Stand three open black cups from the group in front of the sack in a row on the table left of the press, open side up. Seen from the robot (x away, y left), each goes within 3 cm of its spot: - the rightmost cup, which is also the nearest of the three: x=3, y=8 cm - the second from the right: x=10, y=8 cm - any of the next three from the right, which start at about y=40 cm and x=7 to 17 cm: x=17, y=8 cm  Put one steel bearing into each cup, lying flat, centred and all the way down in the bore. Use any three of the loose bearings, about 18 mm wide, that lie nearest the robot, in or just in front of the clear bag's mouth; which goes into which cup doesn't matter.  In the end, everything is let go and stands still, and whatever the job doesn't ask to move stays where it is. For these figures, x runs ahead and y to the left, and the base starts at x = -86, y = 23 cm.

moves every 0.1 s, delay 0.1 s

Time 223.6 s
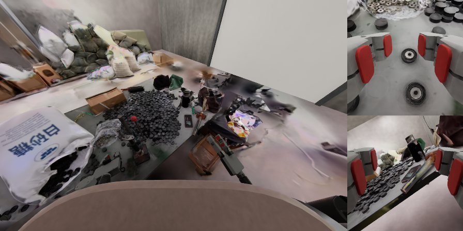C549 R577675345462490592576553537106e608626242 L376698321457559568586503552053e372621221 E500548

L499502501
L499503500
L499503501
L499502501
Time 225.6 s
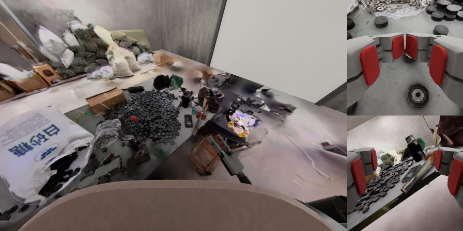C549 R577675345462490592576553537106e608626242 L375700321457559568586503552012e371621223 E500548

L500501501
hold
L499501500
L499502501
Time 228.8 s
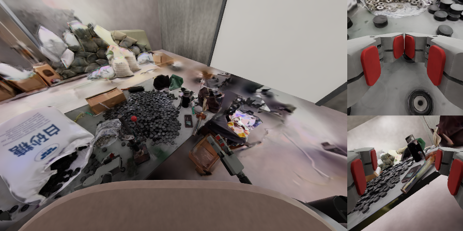C549 R577675345462490592576553537106e608626242 L373703323456558569585503553013e371621225 E500548

L503502500
L503502500
L502497500
L501493500
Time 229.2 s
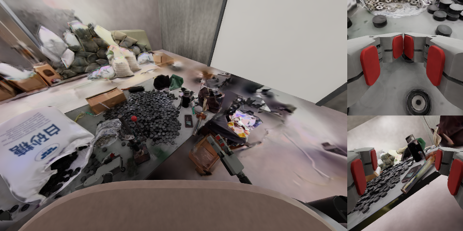C549 R577675345462490592576553537106e608626242 L374703324456558569585503552013e372622225 E500548

L502491500500501500540
L502490500500501500540
L504489499500500500540
L506489499500500500540
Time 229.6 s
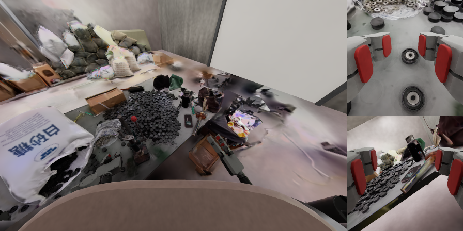C549 R577675345462490592576553537106e608626242 L376699323457558569586503551062e371621225 E500548

L507490499500500500535
L506490500500500500518
L504495500
hold
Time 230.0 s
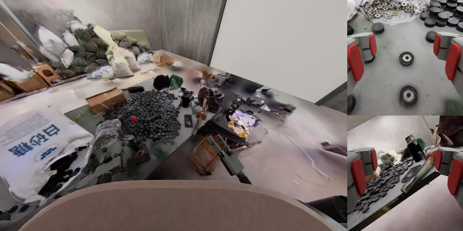C549 R577675345462490592576553537106e608626242 L378695323457558569586503551106e372622224 E500548

hold
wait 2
L501501499e501501498
L504502494e505501491
L507503487502500500500e510501482
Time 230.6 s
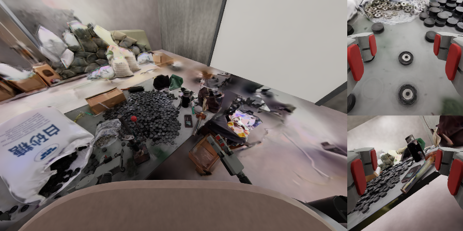C549 R577675345462490592576553537106e608626242 L379695322457558569586503551106e373622223 E500548

L510504480503500500500e515501473
L513505474502500501500e520499467
L517503469502500501500e524496463
L520500466503501501500e526492459
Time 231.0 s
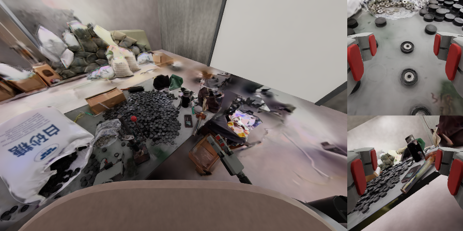C549 R577675345462490592576553537106e608626242 L383695314456555571586502551106e379621211 E500548

L521495465503502502500e527487457
L523493464502502502500e528483459
L526490465502502502500e529480460
L526488467502503502500e528477464
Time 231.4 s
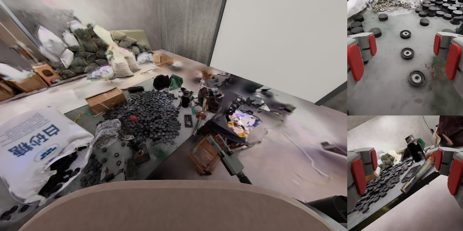C549 R577675345462490592576553537106e608626242 L393692299457550575587502549106e390616194 E500548

L525486471501504502500e524475468
L522487476500503501500e521477474
L520488481500503501500e519479480
L515491486500503501500e514485486
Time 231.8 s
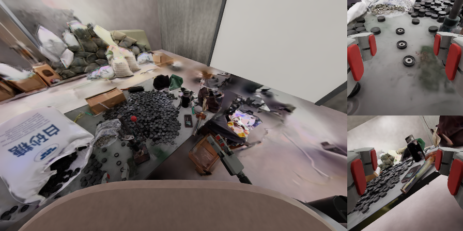C549 R577675345462490592576553537106e608626242 L403686289459547578590503544106e400607181 E500548

L509495492e508491493
L503499497e504498498
hold
hold
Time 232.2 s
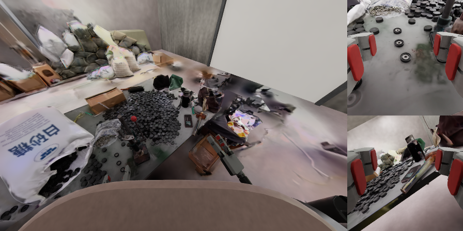C549 R577675345462490592576553537106e609626242 L406684286461547579590504543106e403603178 E500548

hold
hold
hold
hold
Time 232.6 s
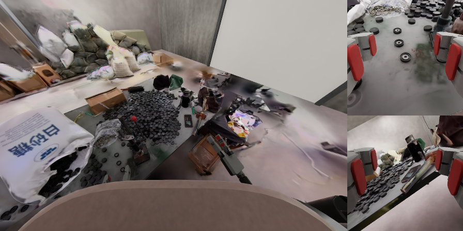C549 R577675345462490592576553537106e608626242 L406684286461547579590504543106e403603178 E500548

hold
hold
hold
hold
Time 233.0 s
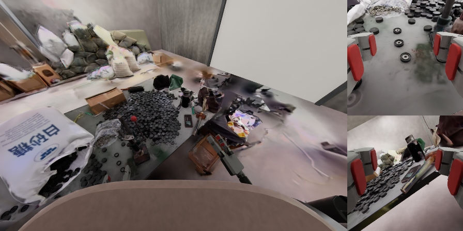C549 R577675345462490592576553537106e608626242 L406684286461547579590504543106e403603178 E500548

hold
hold
hold
hold
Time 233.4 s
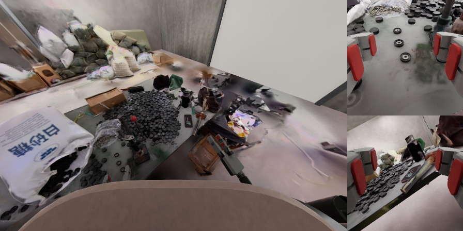C549 R577675345462490592576553537106e608626242 L406684286461547579590504543106e403603178 E500548

done
